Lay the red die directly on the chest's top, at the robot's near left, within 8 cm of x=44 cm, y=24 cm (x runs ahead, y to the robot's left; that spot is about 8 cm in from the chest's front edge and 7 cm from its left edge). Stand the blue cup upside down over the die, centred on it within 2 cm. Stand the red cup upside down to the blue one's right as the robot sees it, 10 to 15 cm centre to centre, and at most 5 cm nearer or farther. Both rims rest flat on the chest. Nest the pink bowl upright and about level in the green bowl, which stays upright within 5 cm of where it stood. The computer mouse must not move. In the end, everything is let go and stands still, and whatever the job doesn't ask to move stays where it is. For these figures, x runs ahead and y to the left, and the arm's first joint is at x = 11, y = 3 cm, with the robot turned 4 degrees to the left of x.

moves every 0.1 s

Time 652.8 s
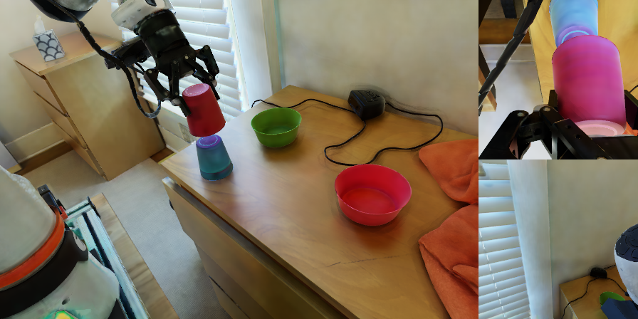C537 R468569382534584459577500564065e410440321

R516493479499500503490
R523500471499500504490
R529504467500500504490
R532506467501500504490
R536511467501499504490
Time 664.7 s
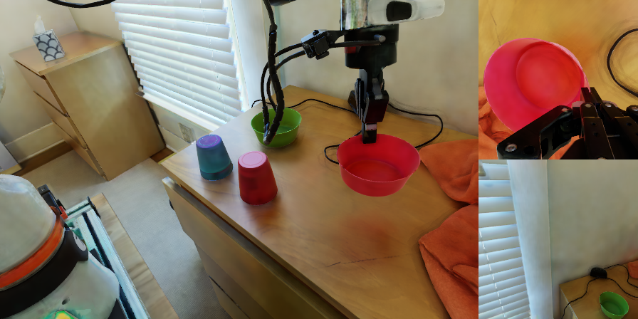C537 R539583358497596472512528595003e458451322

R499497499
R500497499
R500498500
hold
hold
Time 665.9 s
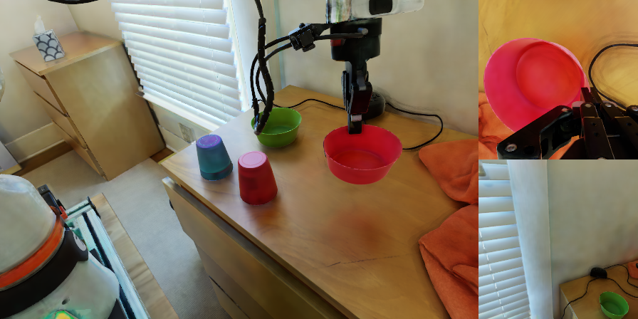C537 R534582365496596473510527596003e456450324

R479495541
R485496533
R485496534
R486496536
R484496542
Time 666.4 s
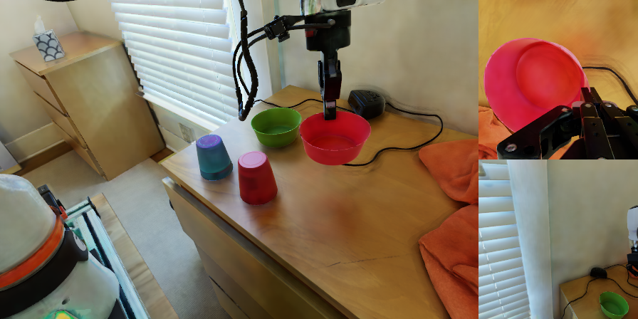C537 R526580377497596473510527596003e454450327

R488497535
R487499537
R487500539
R485502544
R489503538
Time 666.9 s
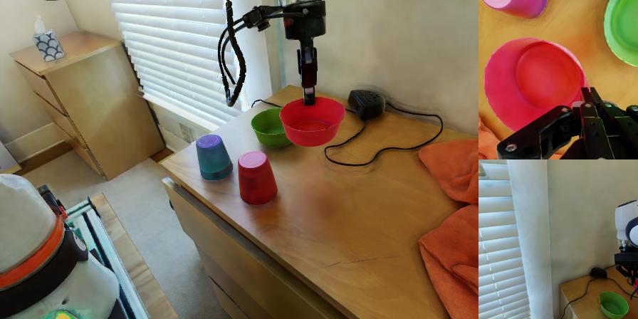C537 R519578389498596473510527596003e453450331

R488505540
R487506542
R485507547499502499497
R489507539
R488508541
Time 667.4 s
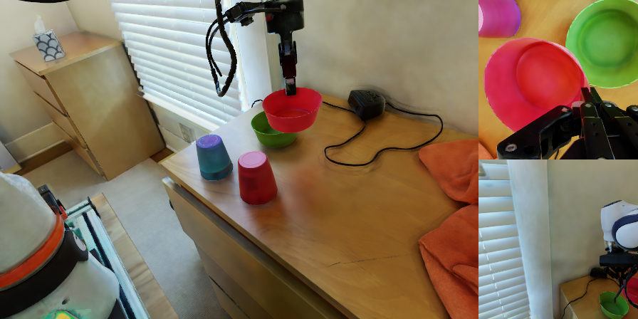C537 R511578402498596473510527596003e453452335

R488510541
R487511546
R491511538
R492518536
R495524533
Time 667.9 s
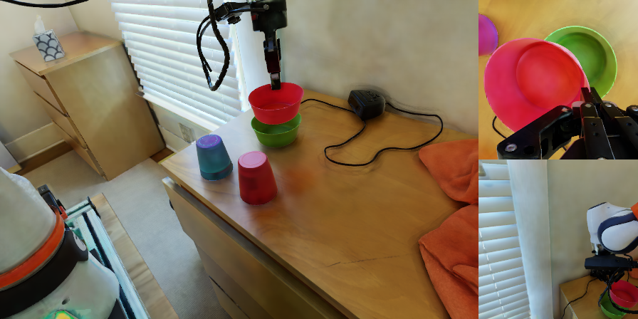C537 R504580414497596473510527596003e455456341

R497525529
R501529522
R505529515
R508528510499502498497
R510524508500502497497
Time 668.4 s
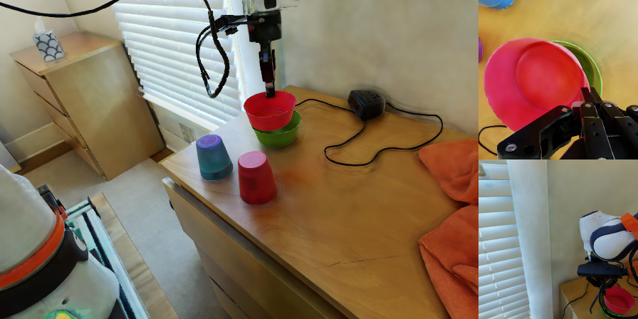C537 R501587418495596472510528595003e458460345

R511522509500502497497
R511520509500501496497
R510520510500501496497
R510523509500501496497
R510525509500501497497
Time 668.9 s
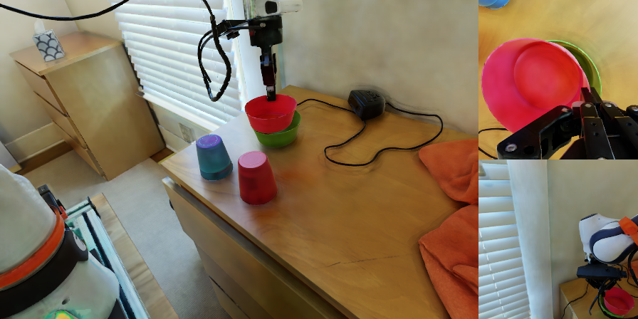C537 R502589418496596472511528595003e459461345

R510526508501501497497
R510526508501501497497
R509525508501501497497
R509524508500501497497
R508524508500501497497
R508524508500501497497
R508524508500501497497
R508524508501501497497
R508523508501501497497
R508512508501501497497
R508501508501501497497
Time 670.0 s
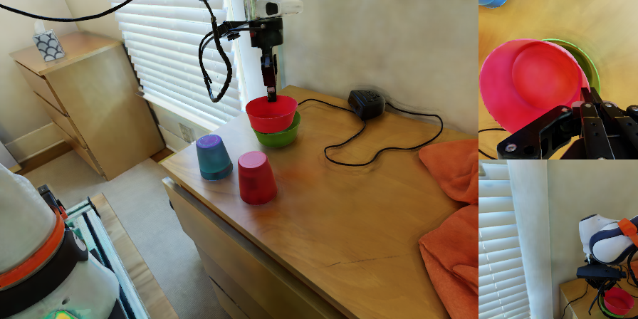C537 R502589419496596472511528595003e459461346

R508491508501501497497
R508482507
R506484505
R504488504
R502495503
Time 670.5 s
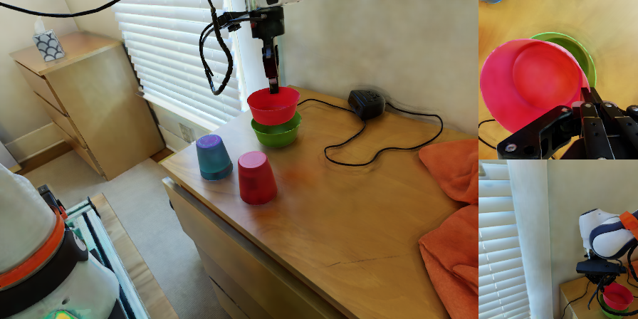C537 R504585420498596473512527596003e458460345

R501500502
R500502502
R500503502
R500503502
R501502502
R502502502
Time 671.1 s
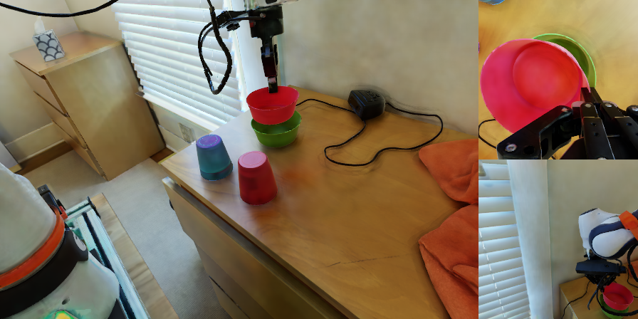C537 R504585420498596473512527596003e457460345

R503502502
R503502502
R502502502
R501502502
hold
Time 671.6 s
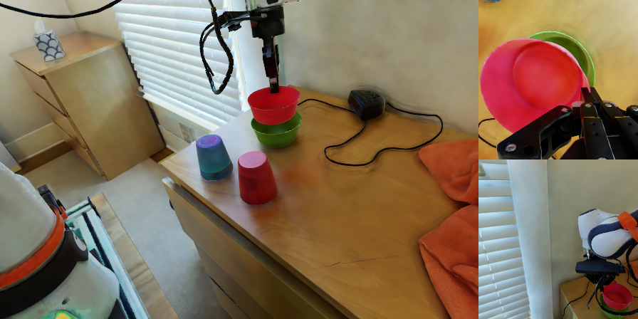C537 R504585420498596473512527595003e458460346

hold
hold
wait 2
R500506499
R500514499501500499497
R500513499
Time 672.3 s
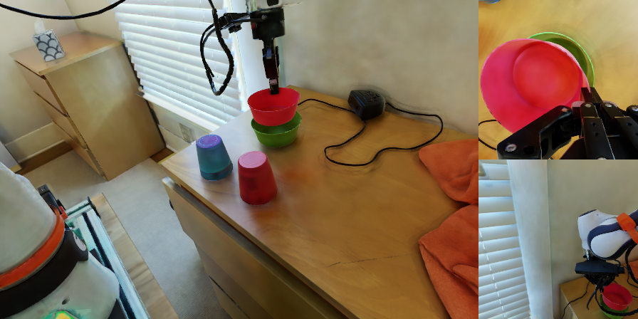C537 R504586420497596472512528595003e458461346

R500517500
R501517501502500497497
R502517501502500496497
R502515500502499496497
R502513499502499496497
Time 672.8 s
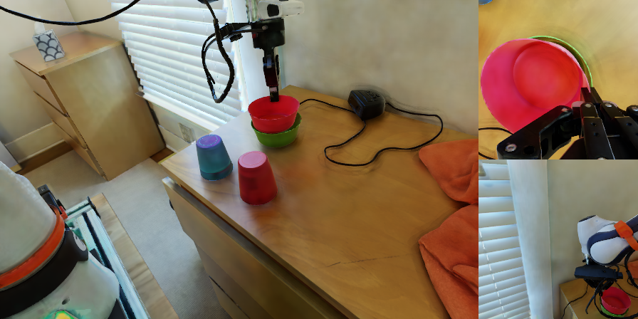C537 R504591421497596473512527595003e460463348

R502512499502499496497
R503512499502500496497
R502513499502500496497
R502511498502499496497
R502508498502499497497
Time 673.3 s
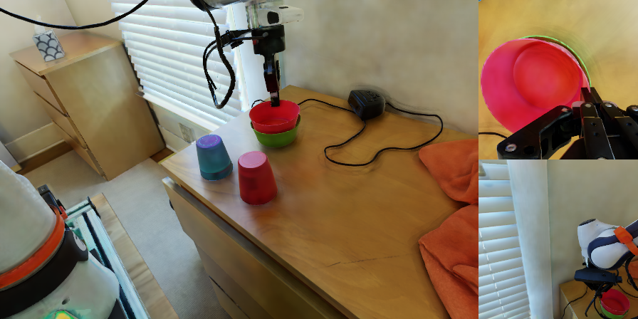C537 R504595421498596474513527596003e460464348

R502505498502499497497
R502503499502499497497
R501503499502499497497
R501503498501499497497
R501502497
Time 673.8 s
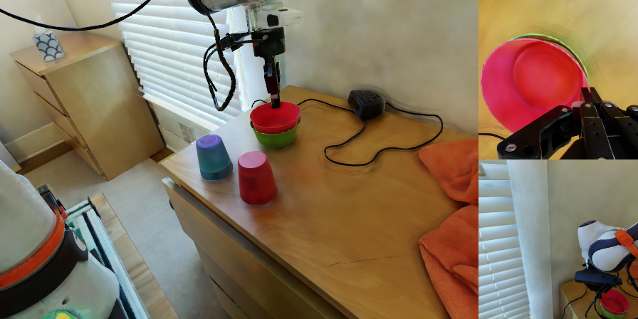C537 R504596421499597475512525596003e460464348

R500500497
R500499497
R500499497
R500499497
R500499497
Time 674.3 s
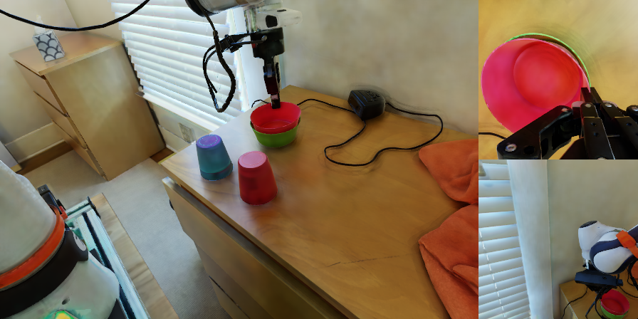C537 R504596421501597475512525596003e460464348

hold
hold
hold
hold
hold
R500498501501500500523
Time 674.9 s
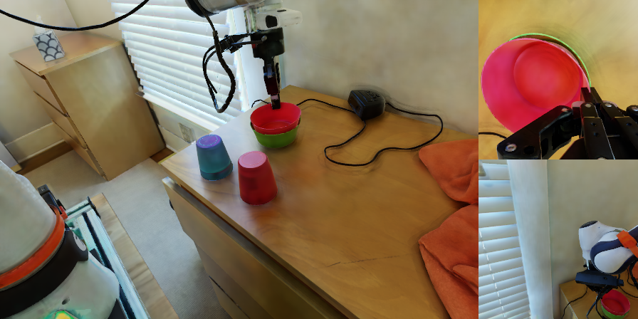C537 R504596420501597475513525596003e460463348

R500496501501500500523
R500496501501500500522
R500497501500500500512
R500480506500500500522
R499464511500500501518
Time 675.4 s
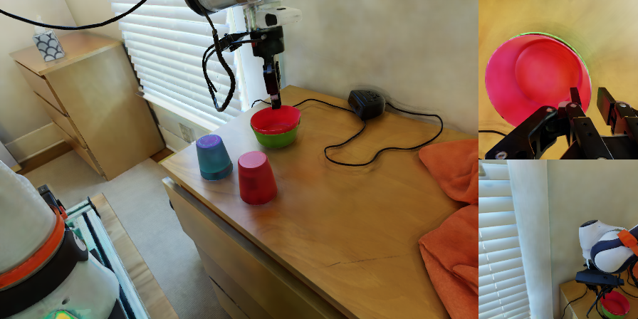C537 R505594420502597475513525596028e459462347

R499448515500500501540
R496438518500500502540
R495451515500500502540
R494470510500499503540
R494487506499499504531
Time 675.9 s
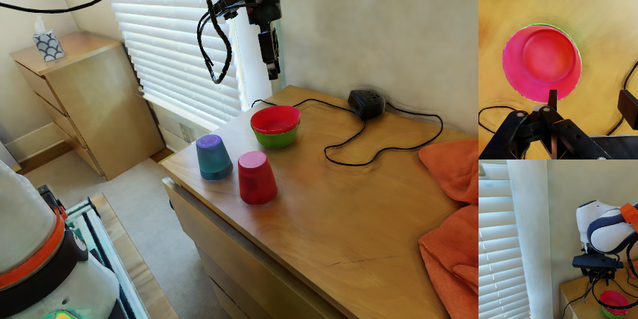C537 R505578424504597476515523596071e454457345

R494498504499499504522
R495501504499499504513
R495500505499499504505
R496500506500499504500
R498500506500499503500
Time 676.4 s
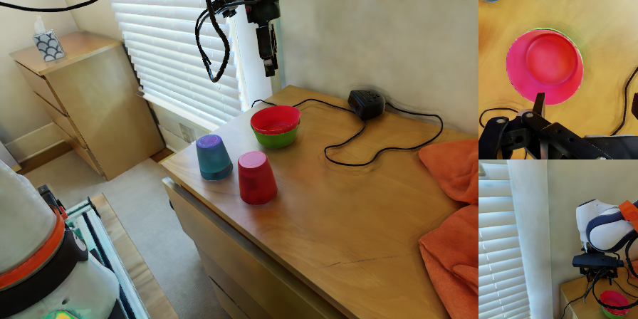C537 R504577424502597475513525596088e454457345

R500501505
R501501503
R500501502
hold
hold
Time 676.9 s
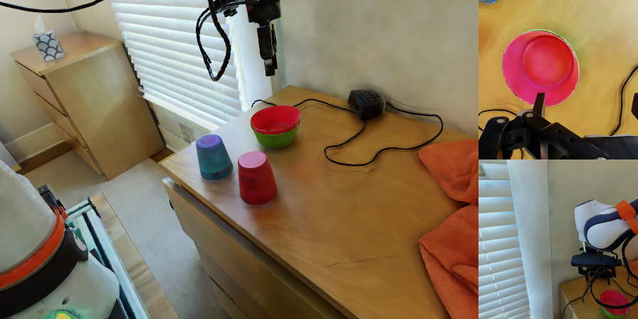C537 R504578425500597475512525596088e455459346

hold
hold
hold
hold
hold
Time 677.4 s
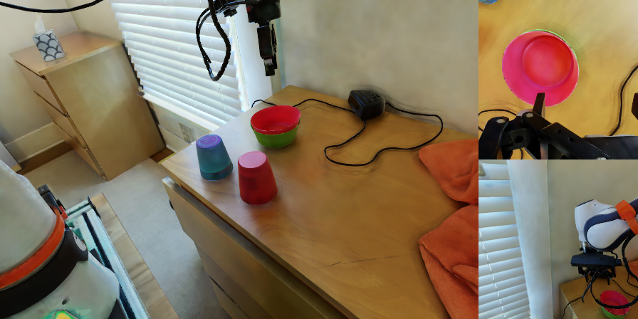C537 R504578425500597475512525596088e455459346

hold
hold
hold
hold
hold
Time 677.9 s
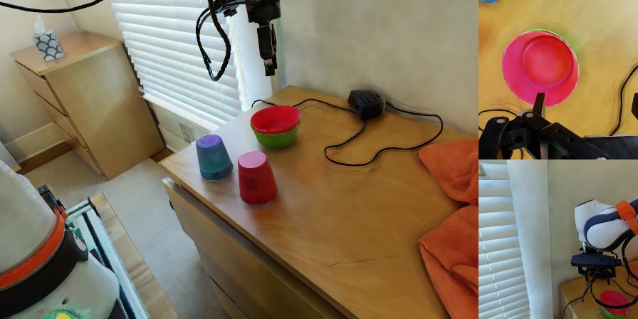C537 R504578425500597475512525596088e455459346

hold
hold
hold
hold
hold
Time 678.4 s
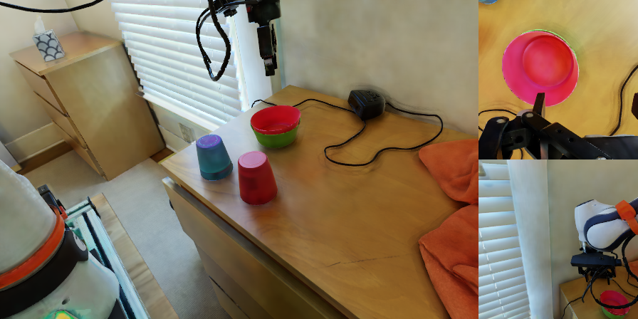C537 R504578425500597475512525596088e455459346

done
